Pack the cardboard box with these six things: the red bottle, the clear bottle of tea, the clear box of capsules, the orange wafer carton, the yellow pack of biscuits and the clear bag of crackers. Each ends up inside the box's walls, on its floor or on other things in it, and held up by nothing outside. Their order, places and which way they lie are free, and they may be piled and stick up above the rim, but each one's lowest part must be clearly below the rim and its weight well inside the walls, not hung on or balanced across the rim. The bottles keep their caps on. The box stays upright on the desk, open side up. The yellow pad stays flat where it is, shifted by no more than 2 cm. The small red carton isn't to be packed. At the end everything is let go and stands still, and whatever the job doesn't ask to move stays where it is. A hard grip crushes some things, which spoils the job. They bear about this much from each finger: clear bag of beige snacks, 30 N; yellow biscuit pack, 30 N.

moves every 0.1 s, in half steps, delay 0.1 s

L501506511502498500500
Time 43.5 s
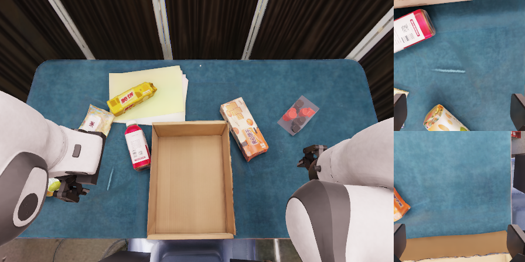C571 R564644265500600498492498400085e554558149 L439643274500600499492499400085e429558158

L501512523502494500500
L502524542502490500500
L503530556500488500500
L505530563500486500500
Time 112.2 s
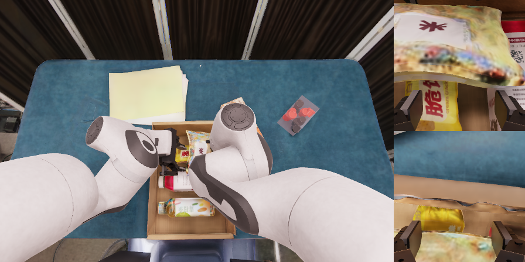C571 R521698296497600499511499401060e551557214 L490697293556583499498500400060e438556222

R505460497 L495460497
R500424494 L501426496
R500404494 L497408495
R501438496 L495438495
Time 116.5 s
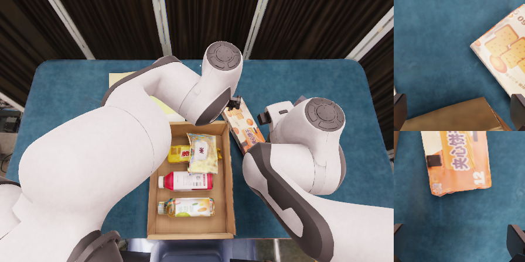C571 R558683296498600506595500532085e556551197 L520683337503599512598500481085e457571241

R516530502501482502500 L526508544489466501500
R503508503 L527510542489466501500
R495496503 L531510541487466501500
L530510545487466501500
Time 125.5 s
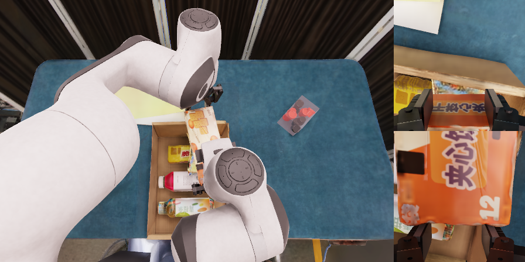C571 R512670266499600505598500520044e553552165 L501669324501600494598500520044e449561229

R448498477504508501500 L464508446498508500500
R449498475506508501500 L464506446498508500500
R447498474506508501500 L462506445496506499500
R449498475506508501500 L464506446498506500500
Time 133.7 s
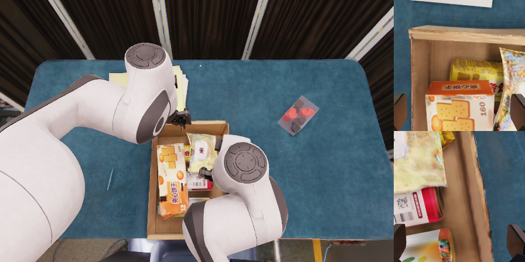C571 R524680276501600505598500479085e549551179 L479672311501600495600500508085e440554215

R551500546498510500500 L495486503
R551502546498510501500 L494486500
R551502546498510501500 L494486500
R551502546498510500500 L493484502
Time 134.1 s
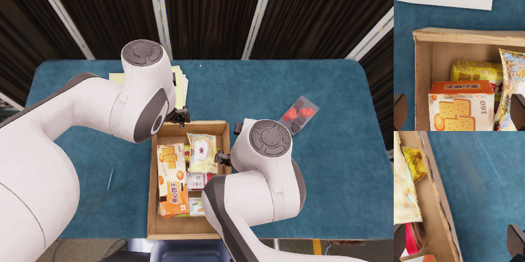C571 R536680285501600504596500471085e551550187 L479670311501600496600499508085e440553214

R551500546498510500500 L495484503
R551500546498512500500 L496486501501500502500
R553502544498512501500 L496486501
R551502546498510501500 L496486501
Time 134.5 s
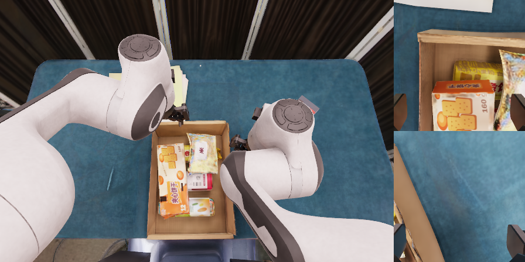C571 R547679295501600503593500463085e553551195 L478667312501600497600500508085e439553213

R551502546498510501500 L496486501
R551502546498510500500 L493486502
R553502544498510500500 L493484502
R553502544500510500500 L493484502502500500500
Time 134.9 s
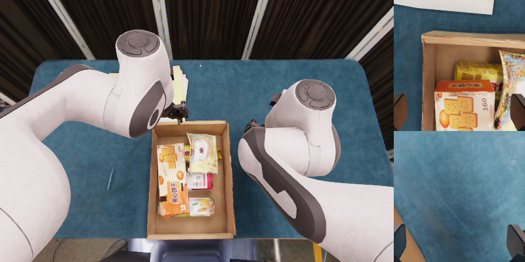C571 R558679304501600502590500456085e556553203 L477664313500600497600500508085e439553212

R552502546500510502500 L495484503
R551502546498510501500 L494486500
R551502546498510501500 L494488500
R552502546498512500500 L495486503
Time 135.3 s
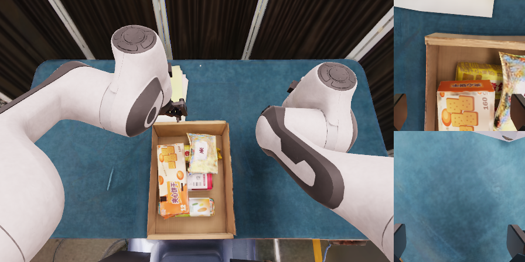C571 R569679314500600502586501449085e560555211 L477662313501600498600499508085e439552211

R553502544498512500500 L495484503
R551502546498510500500 L495484503502500500500
R551502546498510501500 L494486500
R552504546498510501500 L494486500
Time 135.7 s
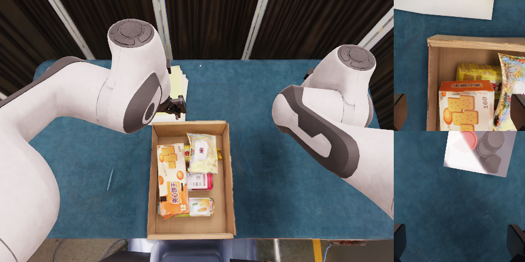C571 R580679323501600501581500441085e564559219 L476659314501600499600499508085e438552210

R552504546498512501500 L494488500
R551502546498512501500 L495486503
R528502528 L496490501
R525502525500504500500 L496490501
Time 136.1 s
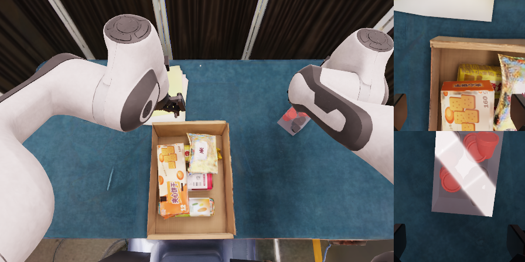C571 R590679331500600500576500435085e568563226 L476657315501600499600499508085e438552209

R525502525500506500500 L494492500501500502500
R534502529500508500500 L496490501
R520506517 L496494499
R511504513 L499494498
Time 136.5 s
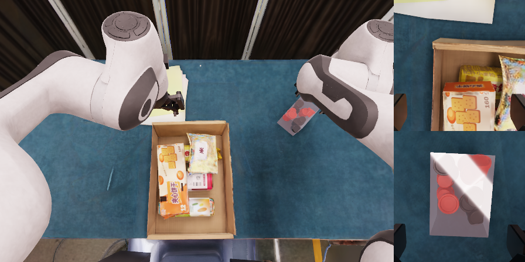C571 R595679336501600501573500432085e570566229 L475656315500600499600500508085e438552209

R511502513498502501500 L498494500
R517502515 L496492499
R516504512498504501500 L496494499
R510504511 L496496499
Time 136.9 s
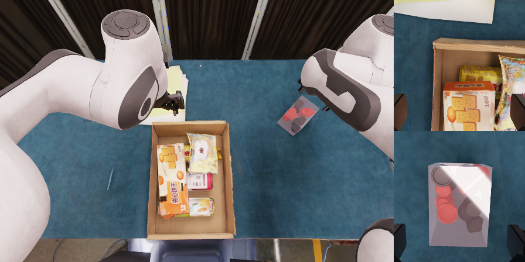C571 R598679338500600500572500431085e571568232 L475655315500600499600500508085e438552209

R510504511 L498496500
R512504511500502500500 L498494500
R512504509 L498494500
R507504506 L498496500
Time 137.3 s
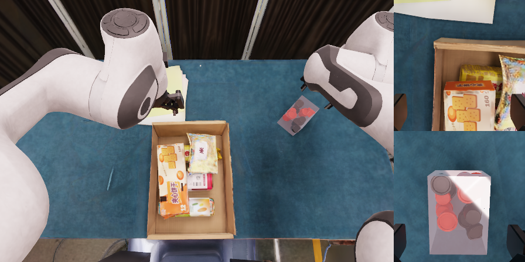C571 R600679340500600500571500430085e572569233 L475654315500600499600500508085e438552208

R501504502
R500504500
hold
hold
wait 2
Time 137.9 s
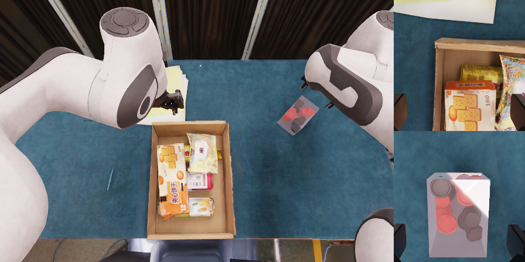C571 R600679340500600500571500430085e572569234 L475654315500600499600500508085e438552208

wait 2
R497510495
R496520493
R490538489
R489550487
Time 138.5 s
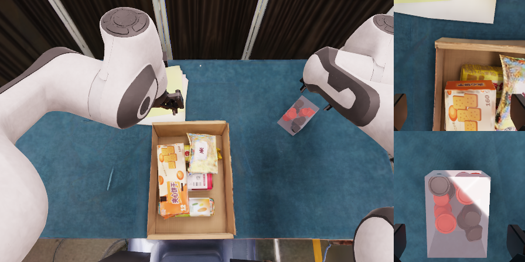C571 R599683339500600499571500430085e572570234 L475654315500600499600500508085e438552208

R491556487
R494554490
R499548498
R498540500
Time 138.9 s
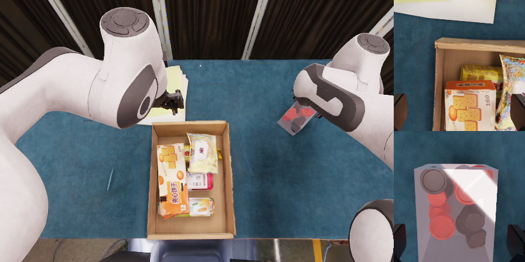C571 R598694337500600499571500430085e572572237 L475654315500600499600500508085e438552208

R500532500
R500516500
R502514500
R502514500
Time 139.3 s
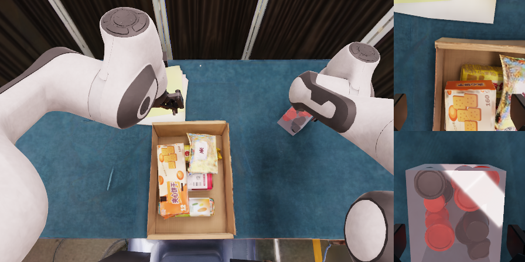C571 R598699337500600499571500430085e573574239 L475654315500600499600500508085e438552208

R502520500
R500516500
R500512502
R500512502
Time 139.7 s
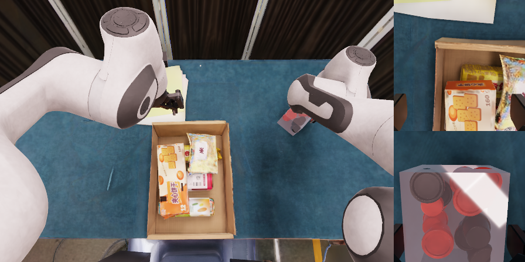C571 R598702336500600499571500430085e573576240 L475654315500600499600500508085e438552208

R500516500
R502510500
hold
hold
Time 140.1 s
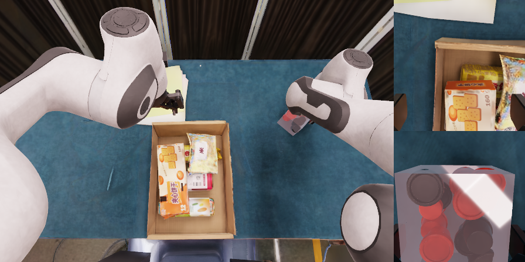C571 R598705337500600500571500430085e574577241 L475654315500600499600500508085e438552208

hold
hold
R498500500500500500475
R498500500500500500475
R500498500500500500479
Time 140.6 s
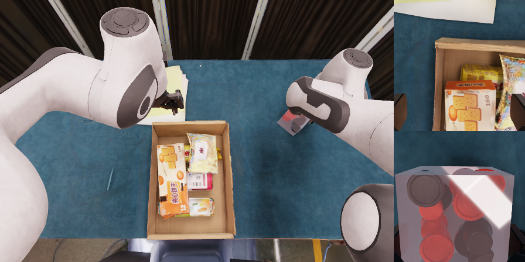C571 R598704337500600500571500430076e574577241 L475654315500600499600500508085e438552208

R500500500500500500484
R500500500500500500485
R500500500500500500485
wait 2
R499480498
R497460497
R480426483500494500490
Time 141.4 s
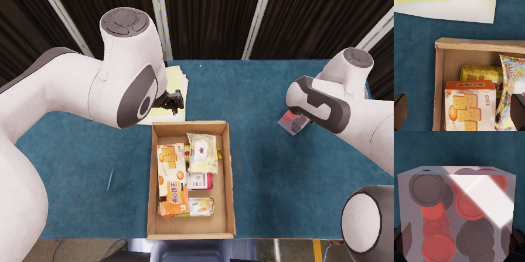C571 R597701337500600500571500430075e572574238 L475654315500600499600500508085e438552208

R465410469500490502490
R449410454500488502490
R448416454500486500490
R449428456500486500490
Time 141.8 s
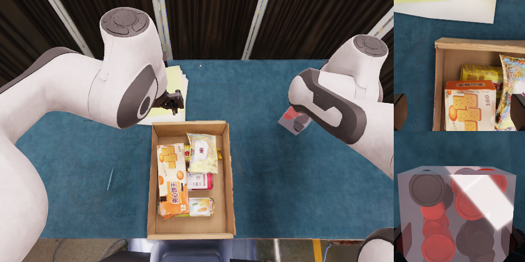C571 R589682329500600500577500437075e568564226 L475654315500600499600500508085e438552208

R453430457500488500490
R458442461500490502490
R459452465500490502490
R457464467500488502490
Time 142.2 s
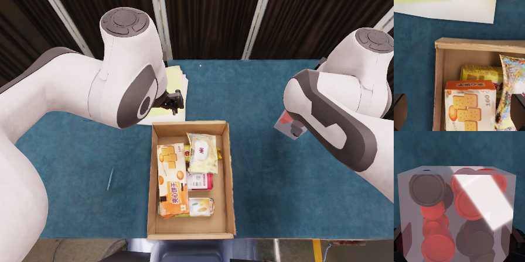C571 R579669321500600500582500443075e563556214 L475654315500600499600500508085e438552208

R455464464500488502490
R452468459500488502490
R452472459500488500490
R449480458500486500490
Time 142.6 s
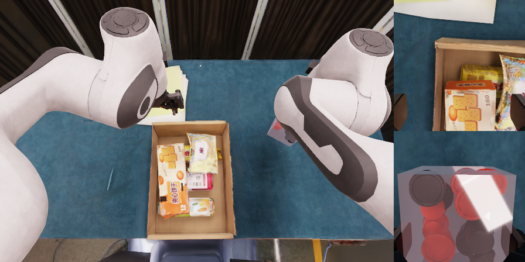C571 R570663313501600500587499451075e558553204 L475654315500600499600500508085e438552208

R449484456500486502490
R449486456500488502490
R449488456500486502490
R445494457500486502490
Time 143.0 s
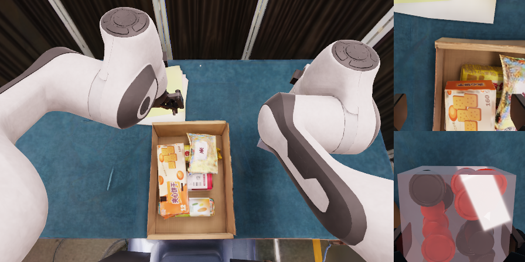C571 R559660304501600499592499461075e555551194 L475654315500600499600500508085e438552208

R445498455501486502490
R449500456501486502490
R449502456501486502490
R447504458500486502490
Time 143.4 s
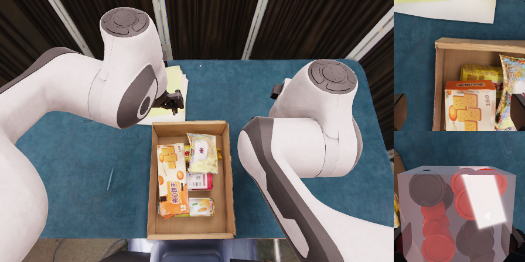C571 R548660294500600499596500471075e552550185 L475654315500600499600500508085e438552208

R446508460500488500490
R446508460502488500490
R449508458501486502490
R447508456501486502490
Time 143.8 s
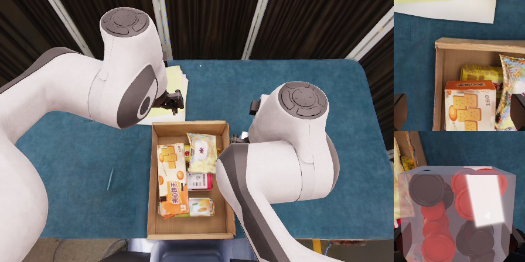C571 R537662285501600500598499481075e551551178 L475654315500600499600500508085e438552208

R449508458500488502490
R446508460500486502490
R446508460500486502490
R447508458501486502490
